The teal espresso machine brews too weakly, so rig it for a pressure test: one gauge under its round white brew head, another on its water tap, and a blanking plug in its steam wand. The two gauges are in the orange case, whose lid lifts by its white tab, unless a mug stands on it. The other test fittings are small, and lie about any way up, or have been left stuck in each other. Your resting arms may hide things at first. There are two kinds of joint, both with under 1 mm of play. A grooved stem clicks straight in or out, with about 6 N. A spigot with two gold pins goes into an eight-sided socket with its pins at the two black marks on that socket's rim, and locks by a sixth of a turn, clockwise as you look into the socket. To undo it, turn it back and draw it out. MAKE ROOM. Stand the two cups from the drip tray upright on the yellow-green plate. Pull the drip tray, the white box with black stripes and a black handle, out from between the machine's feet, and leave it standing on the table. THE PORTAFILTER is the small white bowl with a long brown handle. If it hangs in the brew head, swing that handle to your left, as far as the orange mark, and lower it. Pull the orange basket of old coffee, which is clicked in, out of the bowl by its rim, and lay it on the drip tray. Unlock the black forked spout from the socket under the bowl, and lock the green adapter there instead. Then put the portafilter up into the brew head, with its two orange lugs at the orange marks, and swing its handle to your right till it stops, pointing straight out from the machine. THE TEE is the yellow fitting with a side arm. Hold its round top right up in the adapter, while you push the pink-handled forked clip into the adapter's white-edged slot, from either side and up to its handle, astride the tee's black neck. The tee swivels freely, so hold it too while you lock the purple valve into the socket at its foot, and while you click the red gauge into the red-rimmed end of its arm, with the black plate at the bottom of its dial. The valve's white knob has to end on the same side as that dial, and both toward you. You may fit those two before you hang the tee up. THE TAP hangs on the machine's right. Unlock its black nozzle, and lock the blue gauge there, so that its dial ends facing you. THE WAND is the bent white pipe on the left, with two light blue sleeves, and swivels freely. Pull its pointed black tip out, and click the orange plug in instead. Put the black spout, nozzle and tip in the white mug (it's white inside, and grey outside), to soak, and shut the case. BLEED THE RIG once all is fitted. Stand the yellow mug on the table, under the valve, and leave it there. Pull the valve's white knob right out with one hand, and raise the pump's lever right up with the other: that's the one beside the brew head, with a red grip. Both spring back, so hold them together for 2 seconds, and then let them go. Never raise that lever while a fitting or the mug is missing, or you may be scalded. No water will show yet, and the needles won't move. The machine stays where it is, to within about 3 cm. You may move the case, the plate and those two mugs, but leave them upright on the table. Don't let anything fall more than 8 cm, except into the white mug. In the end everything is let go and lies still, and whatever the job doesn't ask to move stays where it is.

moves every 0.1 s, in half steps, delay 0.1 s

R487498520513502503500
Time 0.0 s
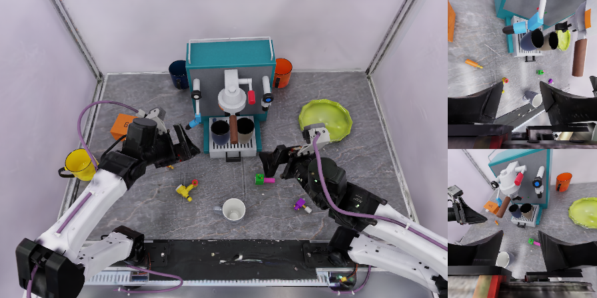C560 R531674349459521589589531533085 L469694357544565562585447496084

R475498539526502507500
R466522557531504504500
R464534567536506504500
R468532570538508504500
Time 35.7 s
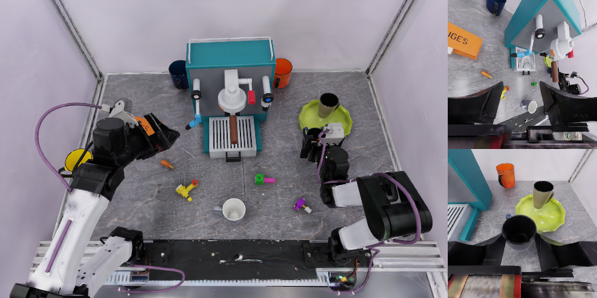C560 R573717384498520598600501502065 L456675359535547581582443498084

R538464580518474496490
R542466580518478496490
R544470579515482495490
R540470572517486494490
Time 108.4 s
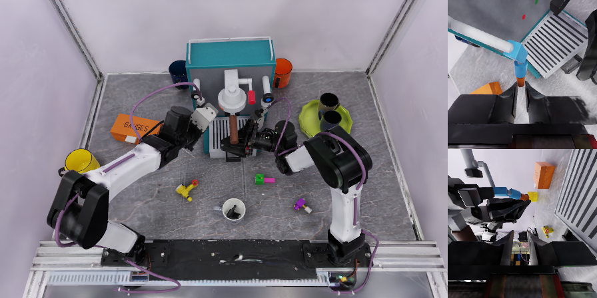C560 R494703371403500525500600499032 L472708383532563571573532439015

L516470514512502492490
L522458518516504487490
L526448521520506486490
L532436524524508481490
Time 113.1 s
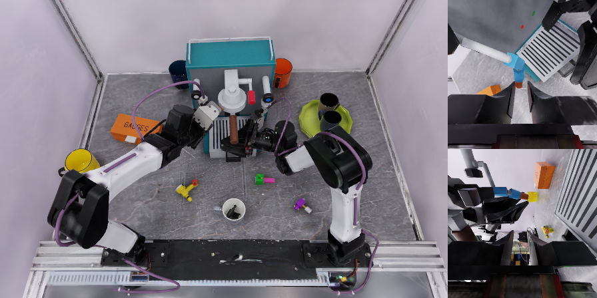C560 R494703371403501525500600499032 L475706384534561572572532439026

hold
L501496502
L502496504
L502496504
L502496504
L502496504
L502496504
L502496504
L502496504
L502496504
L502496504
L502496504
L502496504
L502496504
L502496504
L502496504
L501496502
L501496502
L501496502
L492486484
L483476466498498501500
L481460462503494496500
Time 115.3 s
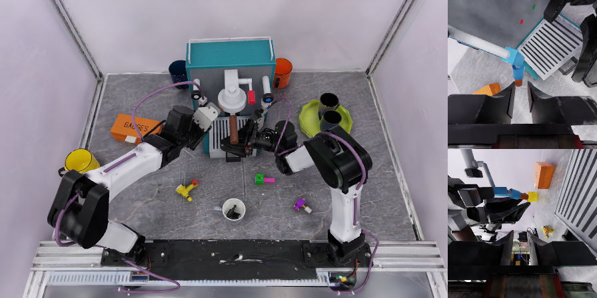C560 R494703371403501525500600499032 L474706383533562571572532439026

L482454464505488493500
L491466478511480486500
L497484490512470483500
L506500495513470480500
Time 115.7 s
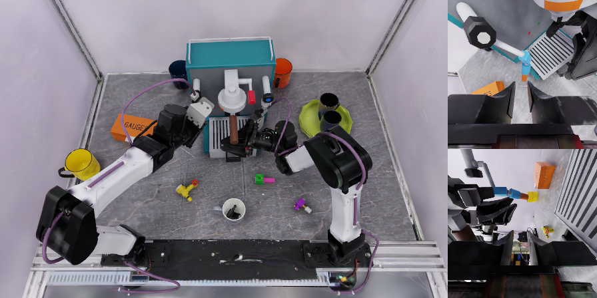C560 R494703371403501525500600499032 L473696381533554577578531446026

L510502497513470480500
L507498501515470481500
L506492504515470481500
L505494502514472484500
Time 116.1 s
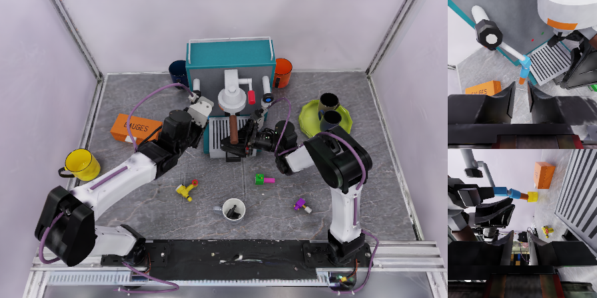C560 R494703371403501525500600499032 L475695381528546584587526457026

L503500501513474485500
L500506500511476486500
L502512499510478488500
L502514499508478489500
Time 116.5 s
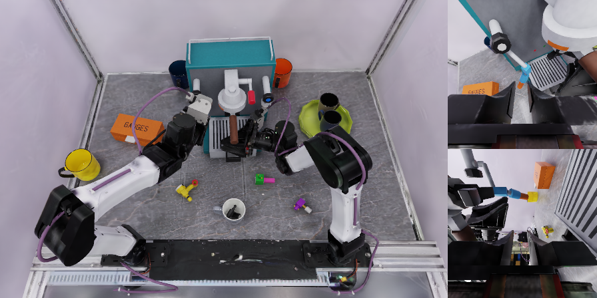C560 R494703371403501525500600499032 L477691383522537590593520469026

L504516500506480490500
L502518499506480490500
L499518498505480493500
L501518497505480493500
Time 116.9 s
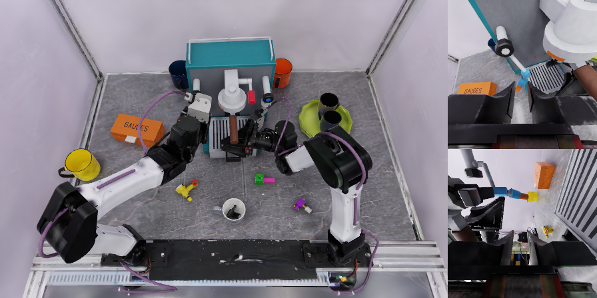C560 R494703371403501525500600499032 L479689384517530594596515477026

L501520497505480493500
L501520497505482493500
L501518497505482493500
L500516496505482493500
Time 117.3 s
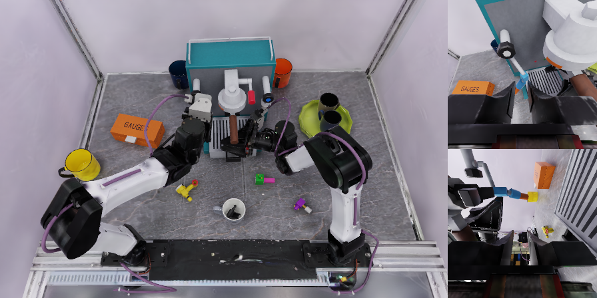C560 R494703371403501525500600499032 L480688385513526596598511484026

L500518496505482493500
L500518496505482493500
L498518496505482493500
L500516496505482493500
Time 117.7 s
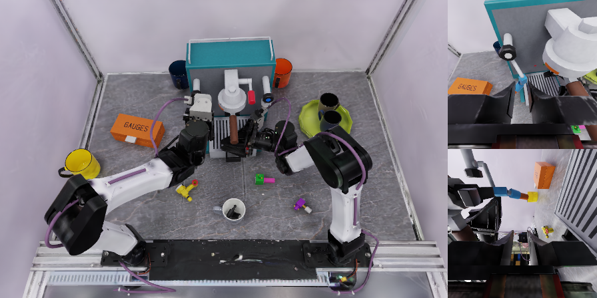C560 R494703371403501525500600499032 L482687385507520598600504492026

L501516497504482494500
L504518496503484496500
L507518496501486497500
L504514496502490499500
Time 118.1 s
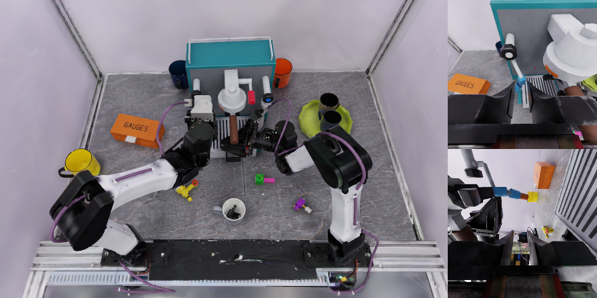C560 R494703371403501525500600499032 L482687386501518598600500499026

L503508496502494499500
L501504497
L500506496
L500510496
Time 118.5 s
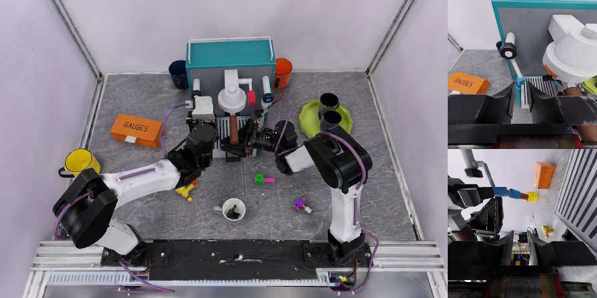C560 R494703371403501525500600499032 L483687386499516599600498501026

L500512496
L500512496
L500512496
L500510496
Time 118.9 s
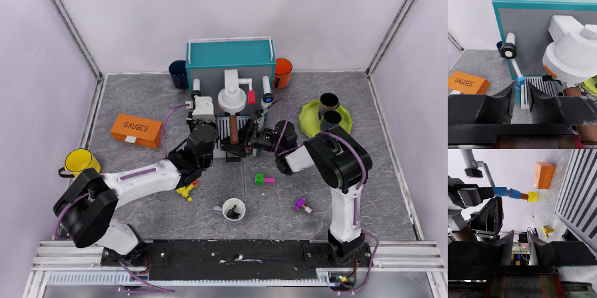C560 R494703371403501525500600499032 L483687386498516599600499502026

L498508496
L499508498
L499508498
L499508498
L499506498
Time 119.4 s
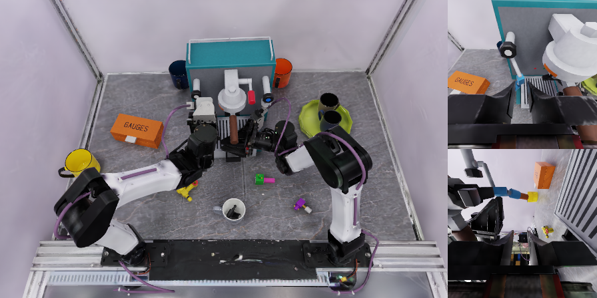C560 R494703371403501525500600499032 L483688385498516599600499502026

L497506499
L499506498
L499506498
L499504498
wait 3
L500502509
L503502519499504503500
L503504528
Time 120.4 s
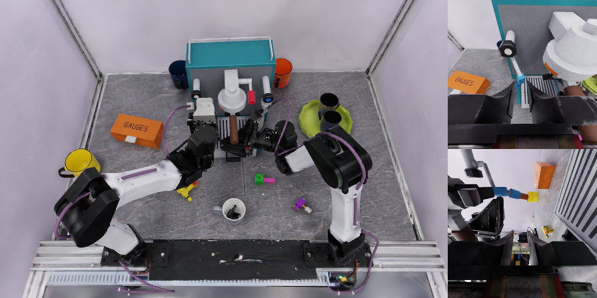C560 R494703371403501525500600499032 L483689385498517599600500502026

L505500533
L508490538502506499500
L514478542504510498500
L510472538505524497500
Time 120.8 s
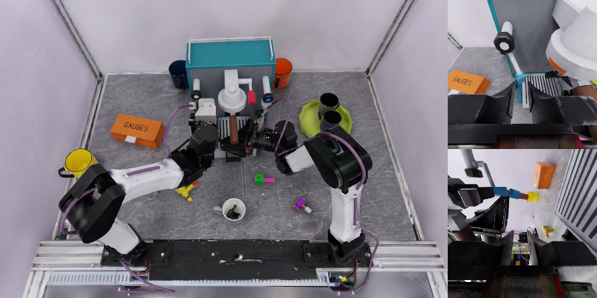C560 R494703371403501525500600499032 L483693387498520598600502501026

L504474534505536497500
L498476514505550497500
L497476495505558497500
L494472487506562499500
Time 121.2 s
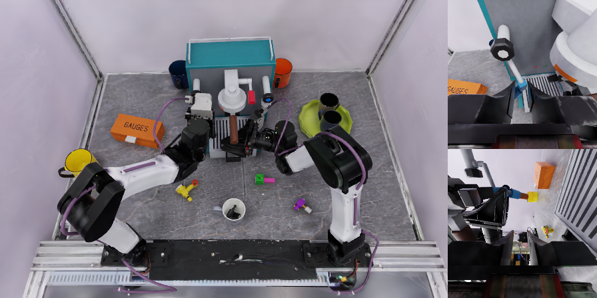C560 R494703371403501525500600499032 L482693391511521597599502488026

L492472488508562498500
L493472490509562500500
L490472489509560500500
L489472492509560500500
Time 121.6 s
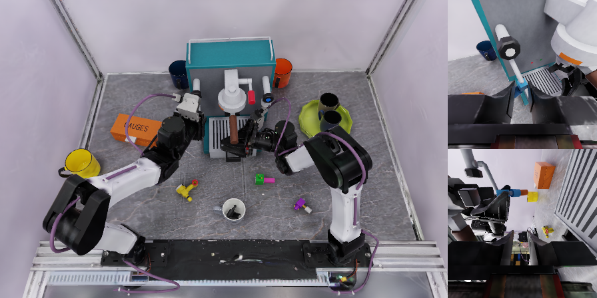C560 R494703371403501525500600499032 L478693390536522591593500463027

L486472494511558499500
L484472495511560499500
L489472492511562499500
L495474494509564500500
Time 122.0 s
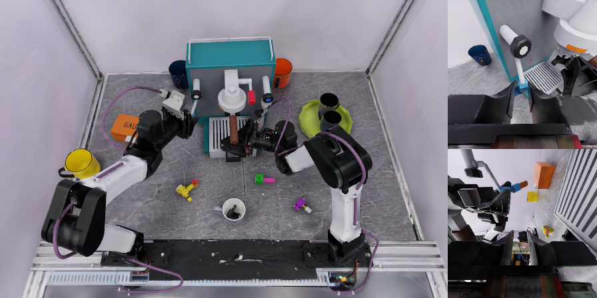C560 R494703371403501525500600499032 L472693391554521582583499445027

L498474501509564500500
L498478505507564501500
L496478509507562501500
L496480509507560501500
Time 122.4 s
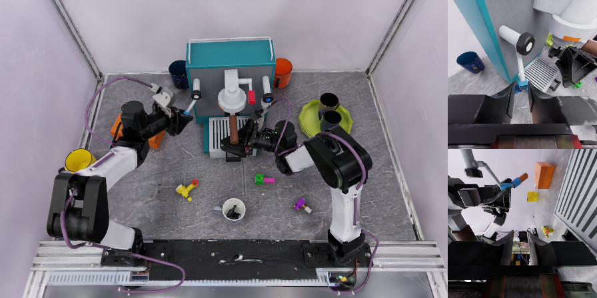C560 R494703371403501525500600499032 L468693392572521566568498427027

L496482509506560499500
L495482512506558499500
L492480515505556497500
L493480517505552497500
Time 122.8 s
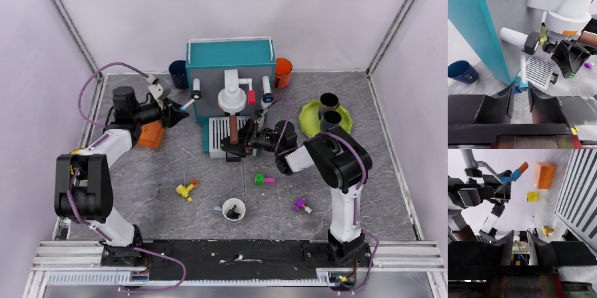C560 R494703371403501525500600499032 L466693396584521550552498414027

L496478513505548497500
L498478505505540497500
L500478500506534495500
L500478496506528495500
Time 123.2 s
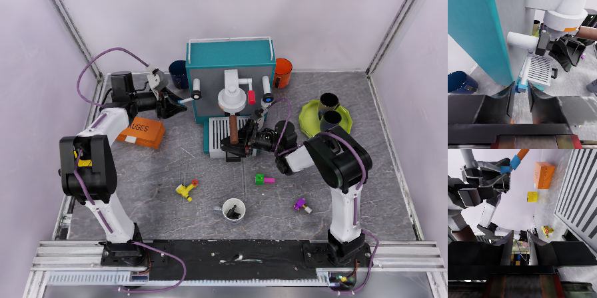C560 R494703371403501525500600499032 L465693402592522532533499406027

L497476499505524493500
L496474504505522493500
L495472507507520492500
L496472504507520492500
